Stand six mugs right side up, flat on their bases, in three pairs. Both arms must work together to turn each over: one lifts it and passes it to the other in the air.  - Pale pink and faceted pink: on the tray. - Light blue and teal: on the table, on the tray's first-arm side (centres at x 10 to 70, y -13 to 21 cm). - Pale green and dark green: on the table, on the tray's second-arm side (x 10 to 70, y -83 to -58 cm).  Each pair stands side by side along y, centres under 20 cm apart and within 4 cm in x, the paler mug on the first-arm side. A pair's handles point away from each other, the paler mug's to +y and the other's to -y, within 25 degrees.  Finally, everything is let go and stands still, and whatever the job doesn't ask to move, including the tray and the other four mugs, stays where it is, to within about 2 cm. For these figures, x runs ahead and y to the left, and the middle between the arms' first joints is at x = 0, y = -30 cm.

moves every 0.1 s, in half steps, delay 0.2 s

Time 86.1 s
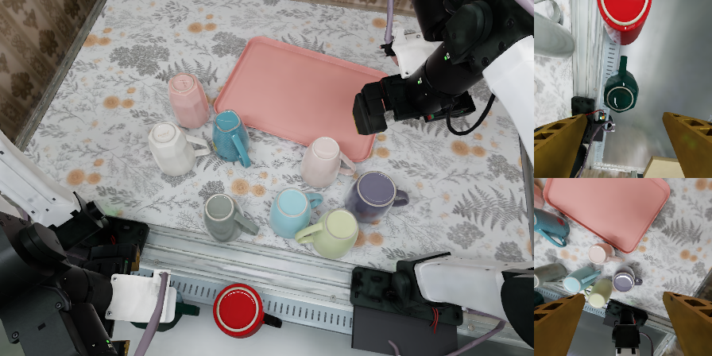C566 R548618327496597524597498524093 L447639262513599498503497400093

L509514509506500494500
L508514511506500494500
L507510508506500494500
L506504506503500495500
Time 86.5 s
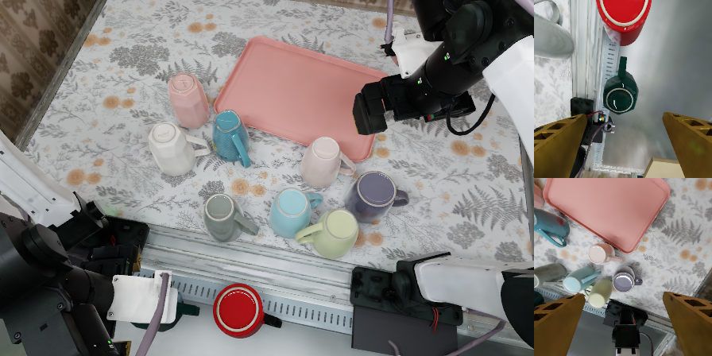C566 R548618327496597524597498524093 L448641262514599498503498400093

L504500502
hold
hold
hold
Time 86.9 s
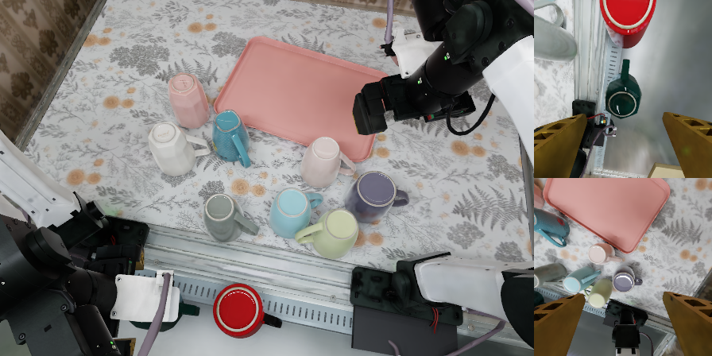C566 R548618327496597524597498524093 L448642262516599500503500400093

hold
L501508503498512499500
L503518506498524499500
L503534506498526499500
L504544500497522501500
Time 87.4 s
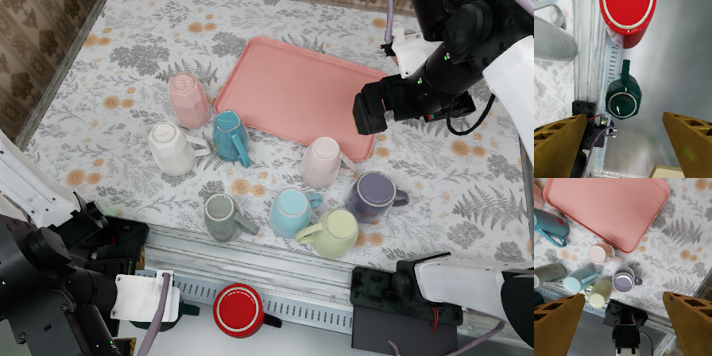C566 R548618327496597524597498524093 L448643263516599500501500400093

L506548494497516501500
L508544490496510500500
L508528489494508499500
L508524489494506499500
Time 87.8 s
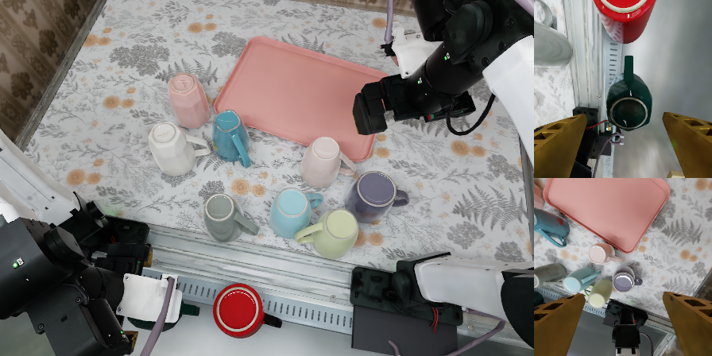C566 R548618327496597524597498524093 L448649265516599501493502400093

L508522490496504500500
L505522491
L504520493
L504520493
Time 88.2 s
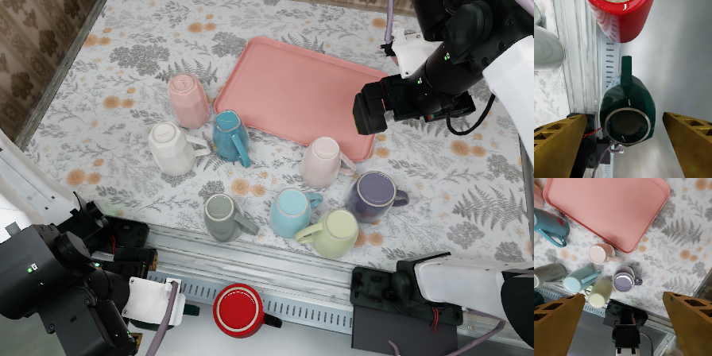C566 R548618327496597524597498524093 L448654264517599499492501400093

L503520495
L502522496
L503522495
L502520496
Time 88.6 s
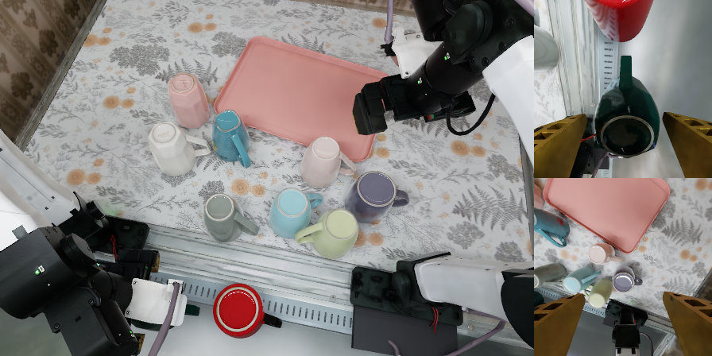C566 R548618327496597524597498524093 L448657264517598499492500400093

L502514496
L502510496
L502508496
L501508498
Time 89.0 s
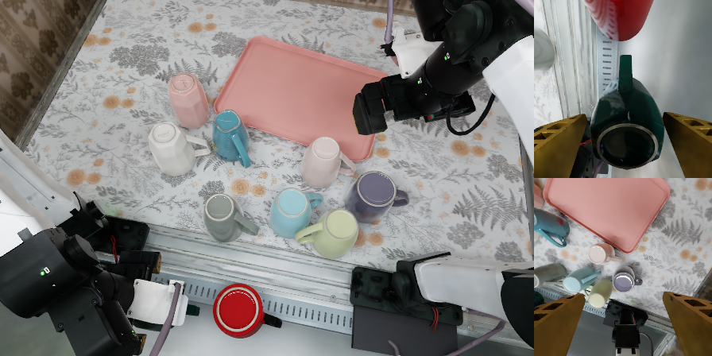C566 R548618327496597524597498524093 L448659264518598498492500400093

L500506500
L498504499
hold
hold
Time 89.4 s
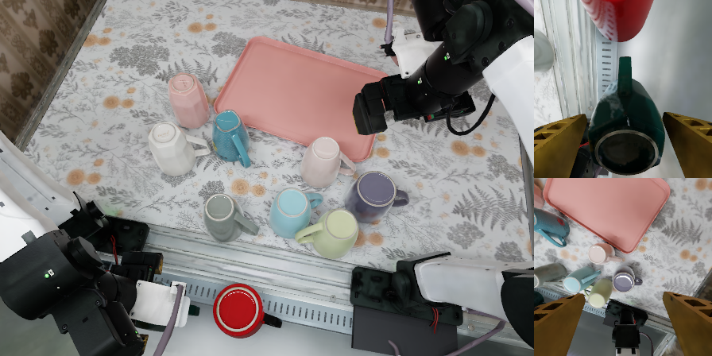C566 R548618327496597524597498524093 L449659264517598498491500400093

hold
hold
hold
hold
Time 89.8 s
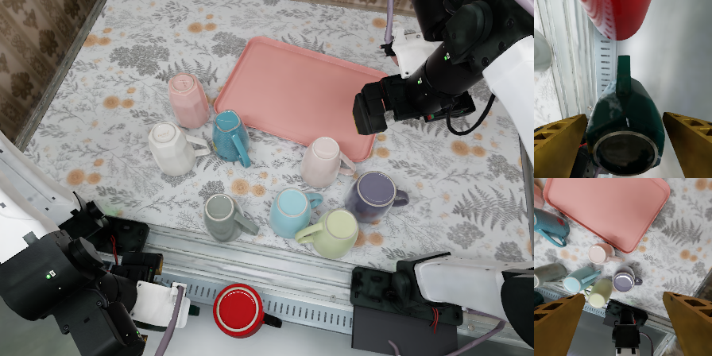C566 R548618327496597524597498524093 L449660263516599498490500400093

R500500500500500500460 L500500500500500500460
R500500500500500500460 L500500500500500500460
R500500500500500500470 L502500501500500500460
R500500500500500500491 L502500501500500500460
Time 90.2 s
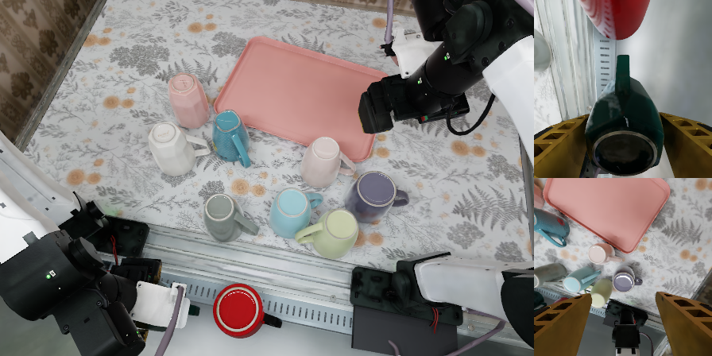C566 R548618327496597524597498524065 L449660263516599498490499400076

R500500500500500500495 L502500501500500500460
hold
hold
hold
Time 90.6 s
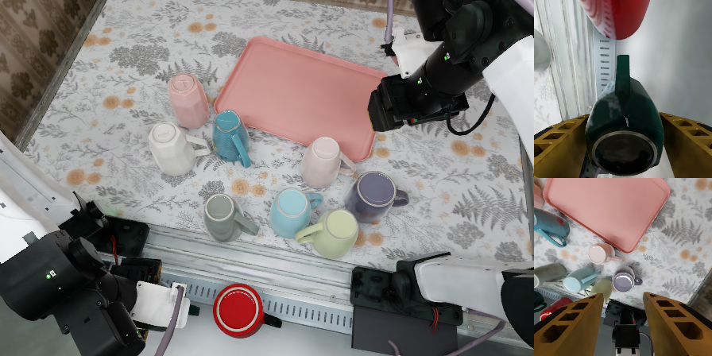C566 R548618327496597524597498524046 L449660263516599498490499400076

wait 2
L502478501
L502458501
L503428499
L504400497
L504414497
L501414503
L494412511502498501490
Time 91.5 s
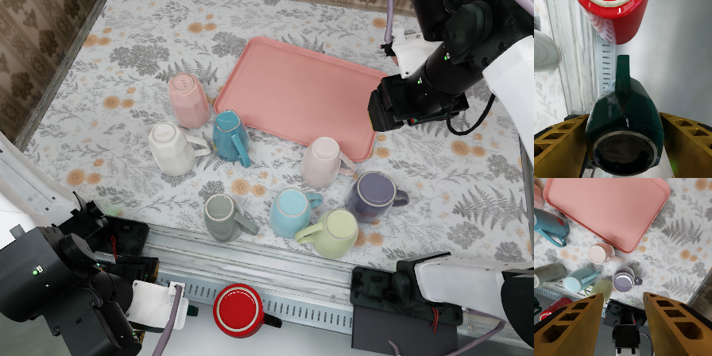C566 R548618327496597524597498524046 L450652262516599497490498400076

L495396509
L508392502494490499490
L513396500488484500490
L515408501487480502490
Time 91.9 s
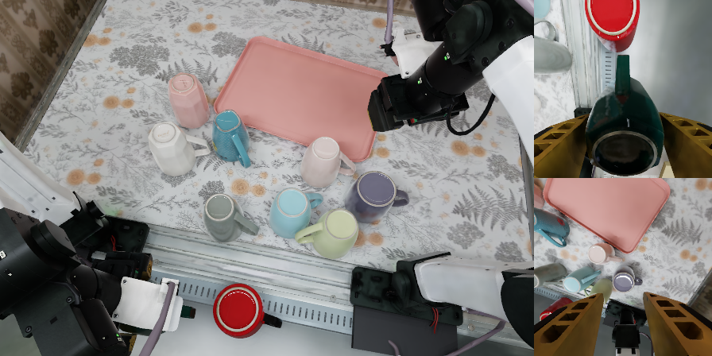C566 R548618327496597524597498524046 L450642262517599496490498400076

L525424496480472503490
L534440489476466503490
L543460487470460502490
L551470482464458499490
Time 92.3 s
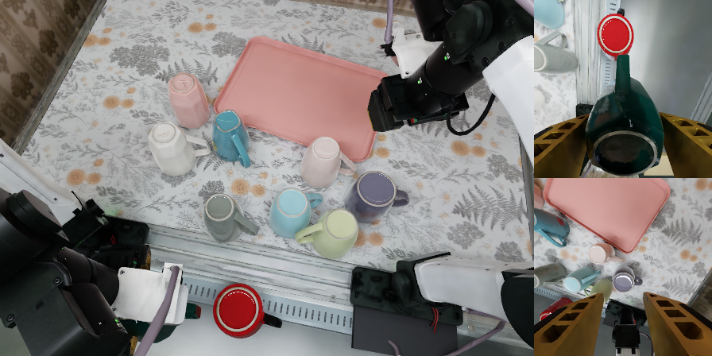C566 R548618327496597524597498524046 L455628260517598490500490400076

L559472480461456497490
L573472474455456491490
L581472473454458488490
L587472474453458486490
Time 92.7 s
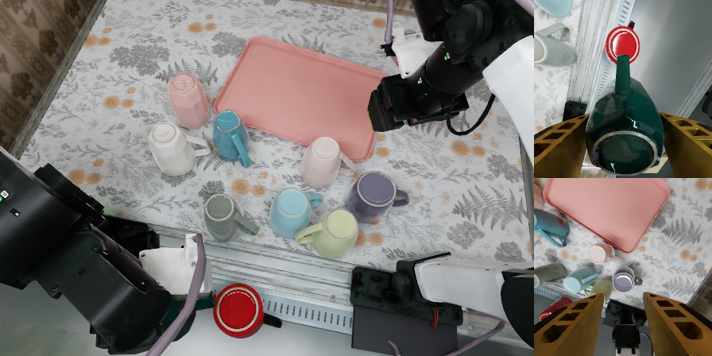C566 R548618327496597524597498524046 L461627262516597484522480405076

L586474481454460484490
L588476484454460484490
L591470493453460481490
L595464497450460479490
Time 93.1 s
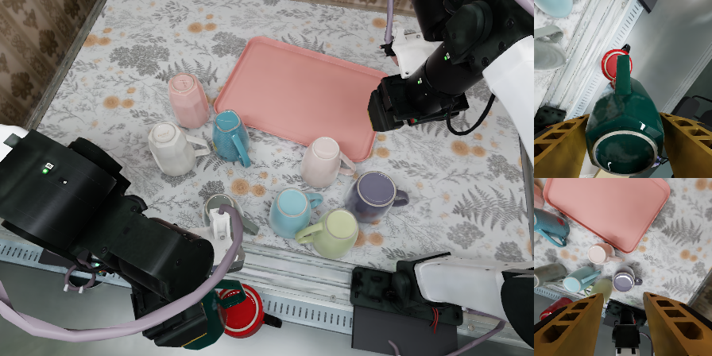C566 R548618327496597524597498524046 L472627262524593472542464416076

L598460504450462475490
L598456508451464473490
L599450515450464470490
L599444522451466469490
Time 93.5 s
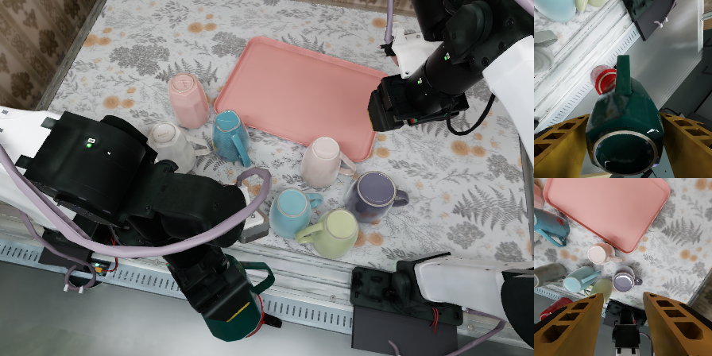C566 R548618327496597524597498524046 L482628266533588465556452432076

L597442530451468464490
L594438537452470462490
L574440520462480466490
L569432524466482463490
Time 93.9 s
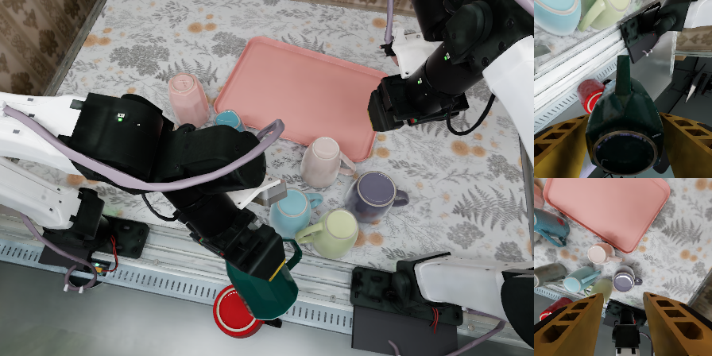C566 R548618327496597524597498524046 L494627275548577459566437458076

L570428531465482460490
L562432529468486462490
R492486498504494509500 L559432546470482459490
R483474498508488518500 L557428550469484456490
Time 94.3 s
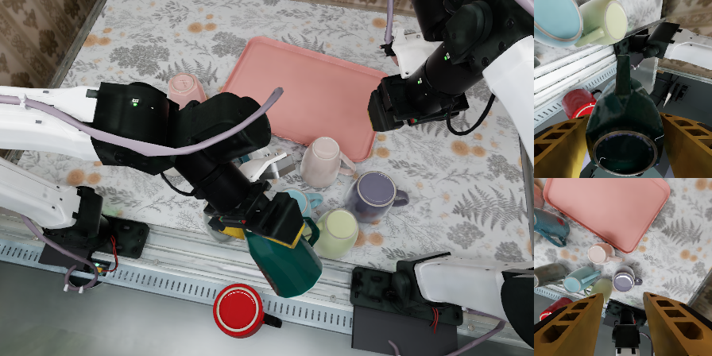C566 R548618327496597524597498524046 L501626282559568457566428477076

R481468497509486521500 L553428545471486457490
R477456496515482527500 L548420554475486454490
R471448498518480530500 L545414556475488450490
R470444500520480529500 L539418553478490452490
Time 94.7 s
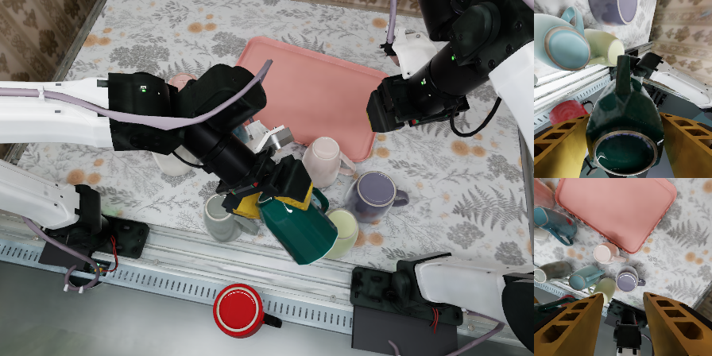C566 R546617326490596525596503527046 L506626293570559459563422495076

R466440500523478533500 L530418562481490451490
R462438498526476535500 L525416564483492447490
R467444502524480531500 L522418548487496452490
R463442505529478534500 L512420552490496451490
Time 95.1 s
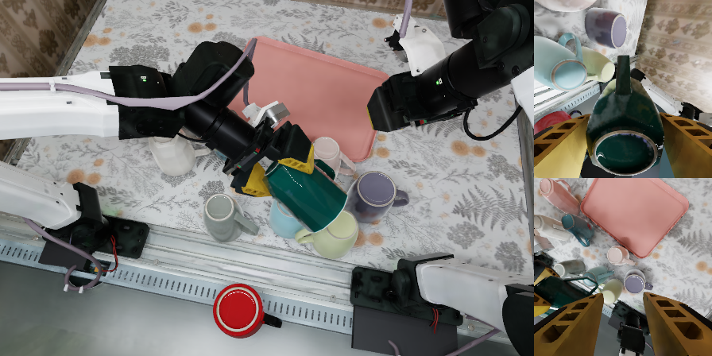C566 R543612325476593529593514535046 L509625305580548463554417511076

R459442507532474538500 L509416555493496451490
R454442509538472543500 L499420561494496449490
R451446507540472544500 L491422566497496451490
R448456508541470545500 L488422555502498451490
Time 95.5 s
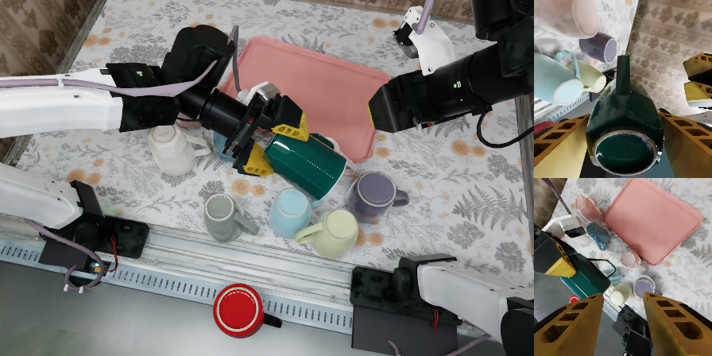C566 R540606323460585534587524543046 L508623316588536469544413523076

R449458511543470546500 L486422547505502453490
R449464513546472546500 L484426537508504456490
R449466513550472546500 L482428533509504459490
R449468513552474547500 L482430524511506463490
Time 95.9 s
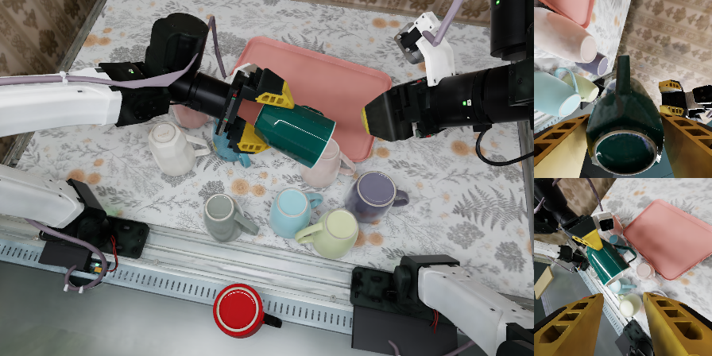C566 R535604321443573538578533553046 L505623327593526475533411531076

R453470515555474546500 L481434519512506466490
R456472515555476546500 L483438514515508467490
R456474515554478548500 L485442510515508469490
R459474512553482545500 L486444508515508472490
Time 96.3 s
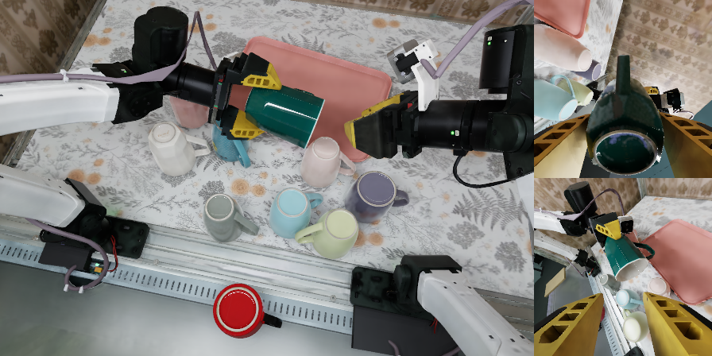C566 R528607319425551541563538567046 L501621335596517480523409534076

R462470511554482543500 L485446507516506475490
R463466509553484540500 L490446501517506477490
R467464507552484538500 L496448495516508479490
R468460505548486533500 L501448489515510481490
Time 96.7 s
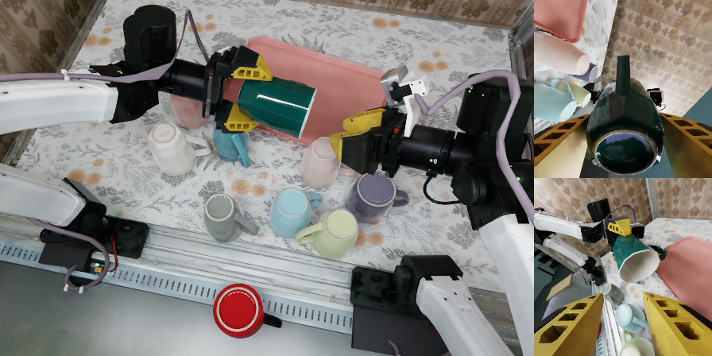C566 R523614319415529544553539576046 L498620338597512481518408535076

R470454504545488529500 L501450489515508481490
R477448504540490522500 L500452491517508482490
R481446506534494516500 L500454491516508484490
R483448507530498512500 L501458494515506485490
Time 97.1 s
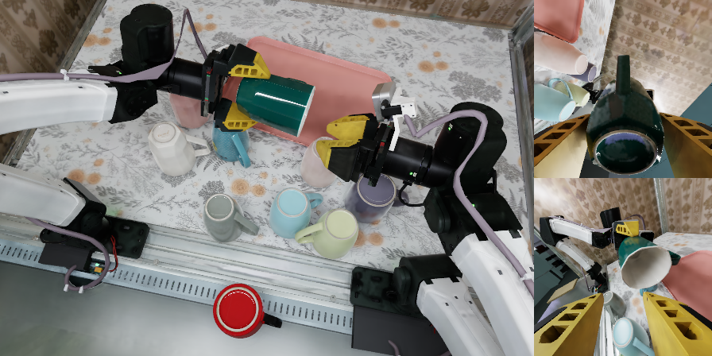C566 R518617320410512542543536583046 L498619338598510480517408534076

R482460508523498508500 L502462496514504487490
R483474514518502505500 L501466498511502488490
R487480520513504505500 L502472501509500491490
R487482520513506505500 L502478501508500493490
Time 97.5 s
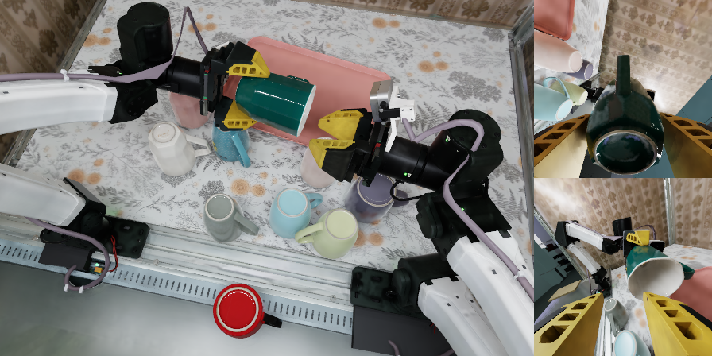C566 R515612319408503538538530588046 L498617337597507478514406531076

R492482519511506504500 L501484503505498496490
R499480515512506502500 L501488503
R502478513512506502500 L501490503
R502478513512506502500 L501492503
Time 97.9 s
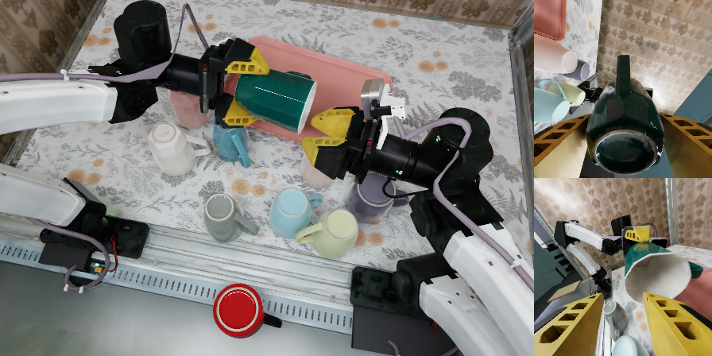C566 R512613320408503538537530588046 L498615337597505477512405529076

R502478513512506502500 L501492503
R500478512512504502500 L502492501
R501478510511504504500 L501494503
R502482505510502503500
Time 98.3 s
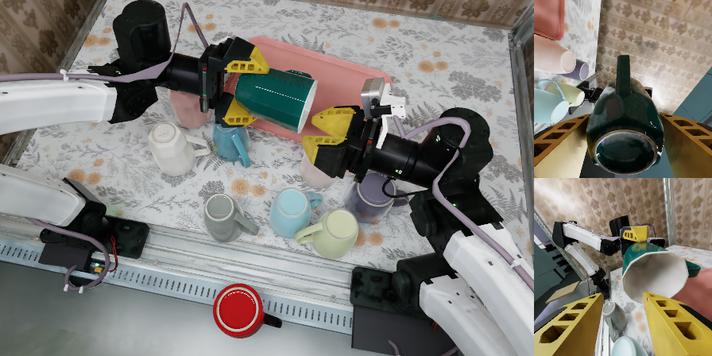C566 R513613320408503539538529588046 L498614337597505477511405528076

R501486503508500502500
R500490500
R500496500
hold
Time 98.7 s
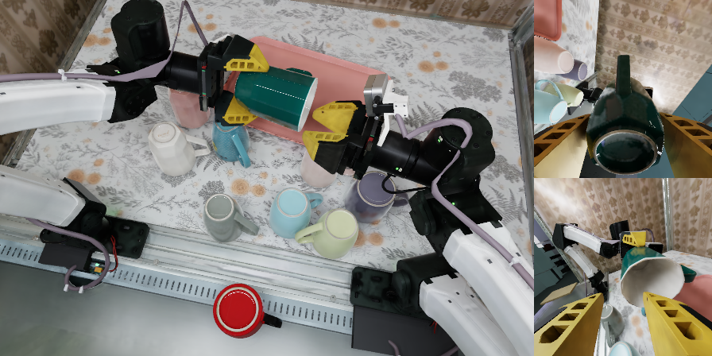C566 R513611321409500540539526588046 L498613337597504477510404528076

hold
hold
hold
hold
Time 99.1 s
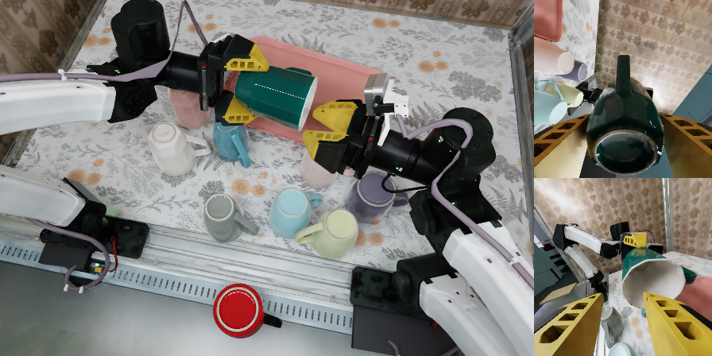C566 R513610321409499540539525589046 L498613337597504478510404528076

R487498507
R475496512
R477494513
R478486515
R481484517506506501500
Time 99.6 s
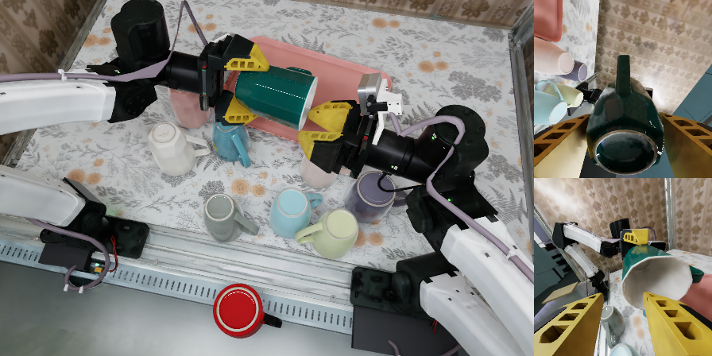C566 R511611322408500539538527589046 L498613337598504478510404528076

R482480513506506501500
R483482514506506501500
R488484514506506501500
R488486514506504501500
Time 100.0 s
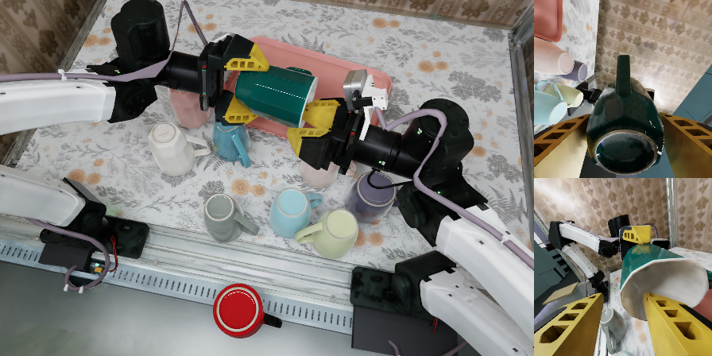C566 R507612323408502538537528588046 L498613337598504478510404528076

R486486513506504501500
R484484512506504501500
R485482510508504502500
R491482509508504502500
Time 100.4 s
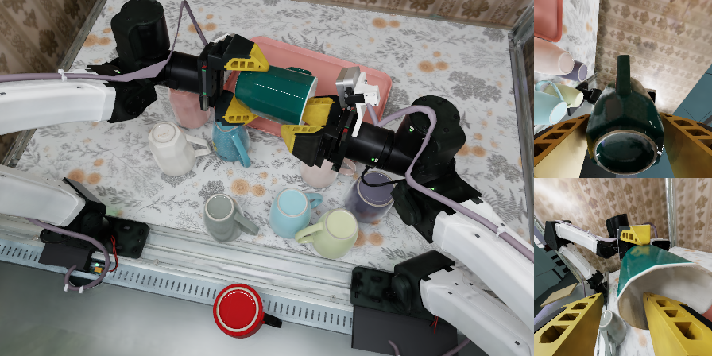C566 R505612325408503539538529588046 L498613337598504478510404528076

R496484507508504502500
R499484506508502502500
R500484504508502502500
R500484504505502503500
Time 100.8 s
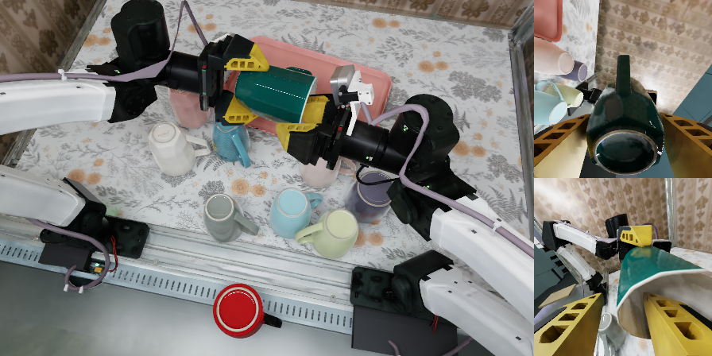C566 R503612325408503540539529588046 L498613337598504478510404528076

R499484502505502503500
R499486502
R499490502
R500494500
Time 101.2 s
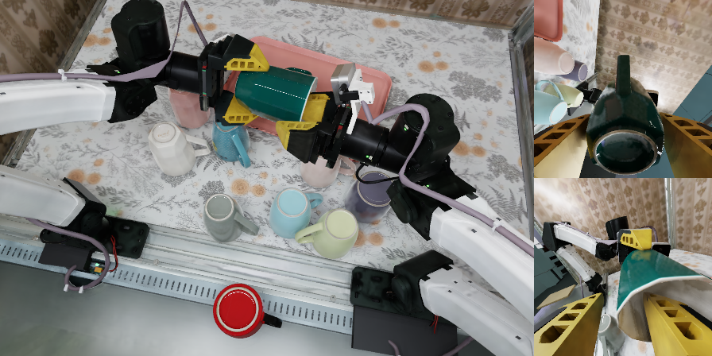C566 R503611326408501540539527588046 L498614337598504478510405528076

hold
hold
hold
R501500498500500500460
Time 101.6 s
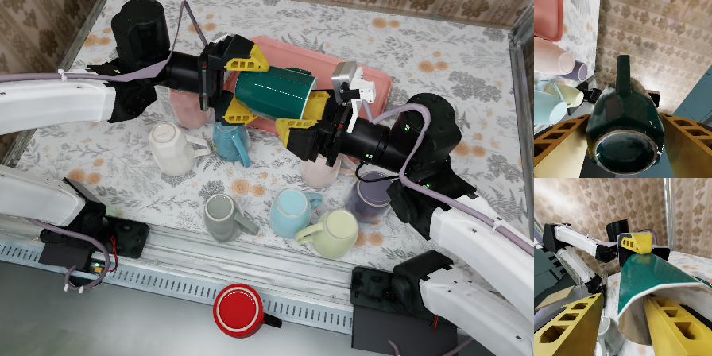C566 R503610326409500541539526588046 L498614337598504478510405528076

R501500498500500500460
R501500498500500500473
R500500500501500498494
R500500500501500498494
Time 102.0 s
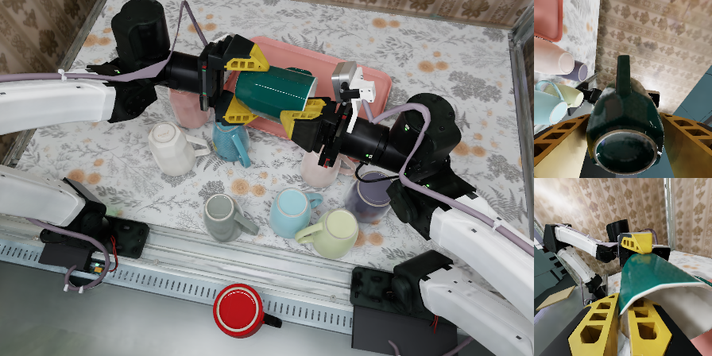C566 R503610326409500541539527588006 L498614337598504478510404528076

R500500500501500498494
hold
hold
hold
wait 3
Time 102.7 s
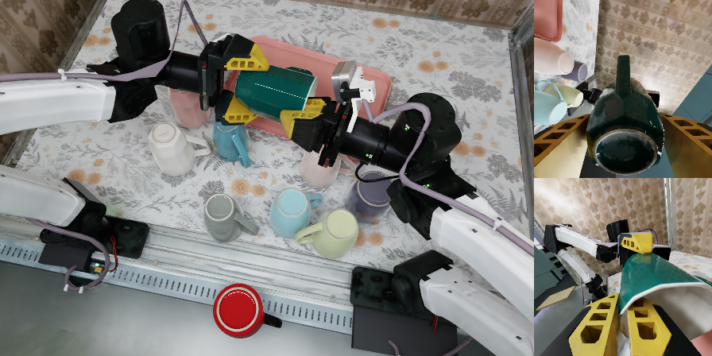C566 R503610326409500541539527588006 L498613337598504478510404528076

hold
L499504497499500502518
L498504499499500502518
L498504499499500502517
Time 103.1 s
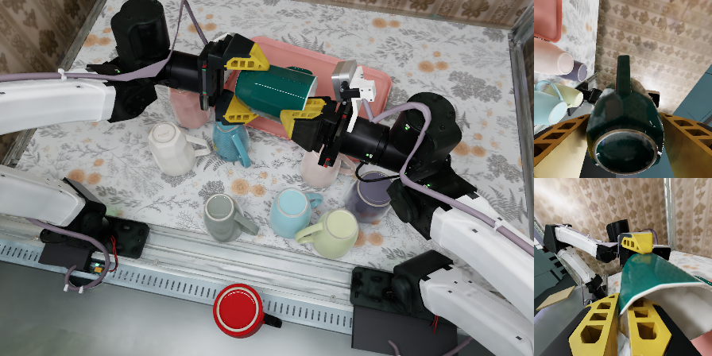C566 R503610326409500541539527588006 L498613337598504478510404527076

R500492500 L498506499
R500490500 L499506497
R500490500 L499506497
R500490500 L499506497
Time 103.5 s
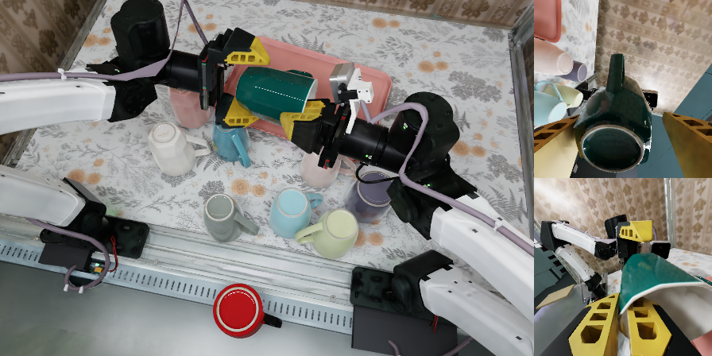C566 R503612326409503541540528588006 L498613337598504478510404527092

R500490500 L498504499
R521492491 L481504506
R539492483 L466506513
R558494498498508499495 L462512511507502504500
R562506511489512494495 L468522501513504509500
R553524536478516490495 L494532478521508516500
R545528554471522486495 L515534469528508520500
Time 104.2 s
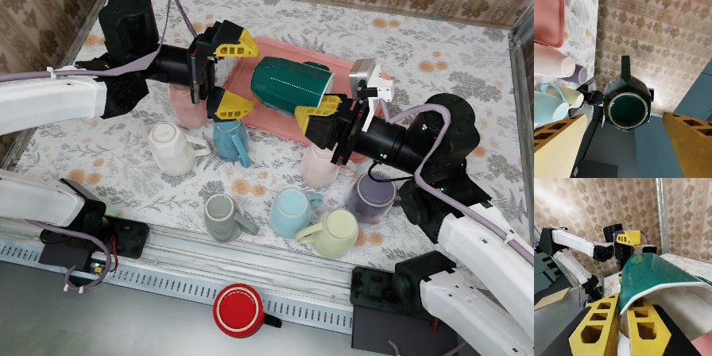C566 R510608327411500546545525586006 L494612340598505481509404525092

R530516549479516488495 L520532472527506517500
R534512555481520485495 L527540471530504521500
R544518561479526484495 L530546475530502523500
R541518554481524485495 L526538482528500520500
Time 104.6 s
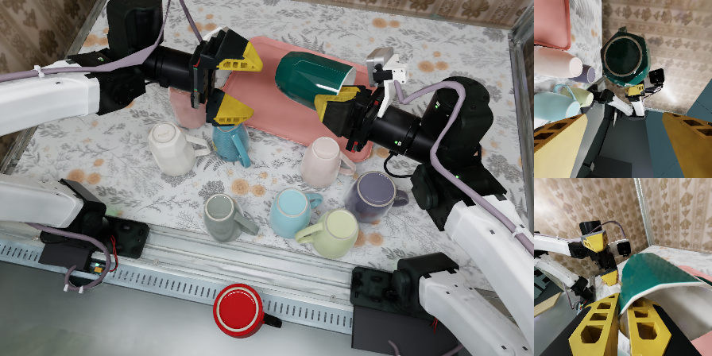C566 R517612335417510555555532577006 L495614336597513478516402513092

R550522555479528484495 L527536480532502520500
R554526555477528480495 L528542481533502523500
R549522545479524484495 L525536484530502521500
R557524545478524481495 L527538485531504522500
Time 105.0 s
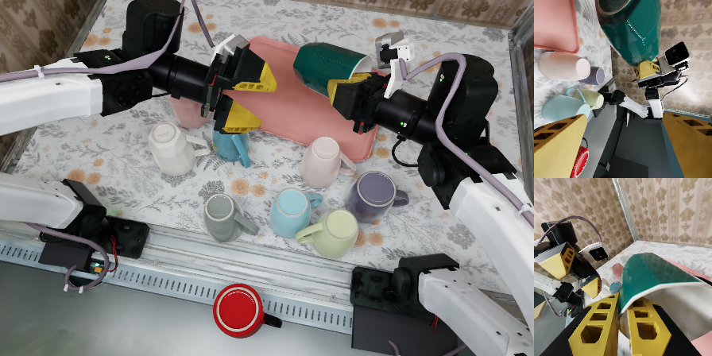C566 R524614344427522565568535565006 L499618331594524478524403498092

R564530542474524481495 L527546485532504524500
R554524534479520484495 L526544487527504522500
R560528533476522482495 L527550485528506524500
R564530526474522481495 L528556486530506528500
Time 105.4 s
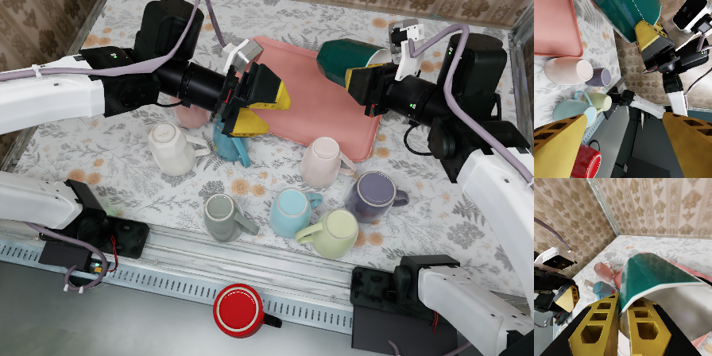C566 R533618352439535571579535550006 L503619327592534479530407481092

R554524523476518485495 L525550488525506525500
R565528519473520483495 L526548487527508526500
R570534513469520481495 L526552487530510528500
R559530509474516486495 L523548487525508525500
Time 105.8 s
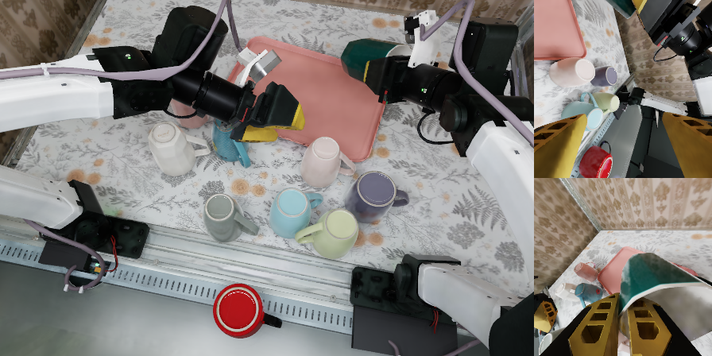C566 R542621357452548574588533536006 L507622323588544481537413468092

R564532503470518484495 L522550485527512526500
R568536496466518484495 L520552484530512528500
R557530495470514488495 L520548488525510525500
R567532491466514486495 L520550484527512526500
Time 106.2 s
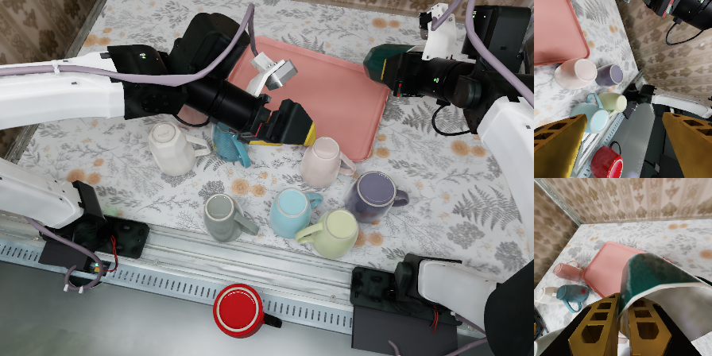C566 R551624359463559572593529523006 L510624321583552482541420456092

R570538481460514485495 L519552483529514530500
R556532481466512488495 L517548486524512527500
R564534471461512488495 L519548483526516528500
R567538461457514488495 L516552484528516531500
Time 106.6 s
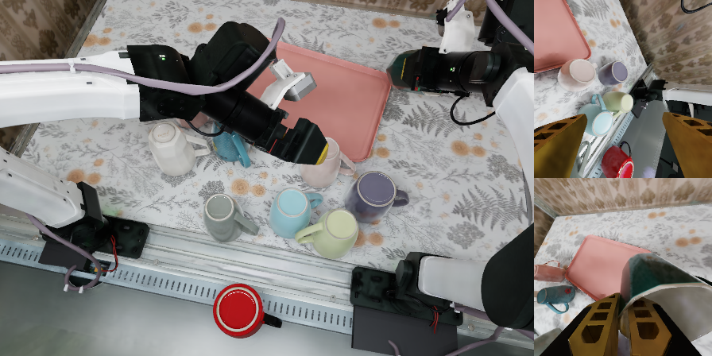C566 R562627361475571566597524511006 L514627317577562484544430444092

R556532464462510491495 L515548485524514527500
R561536456457512490495 L513552480525518530500
R561538442452512492495 L511554481526518532500
R549532447457510495495 L512550486523516529500
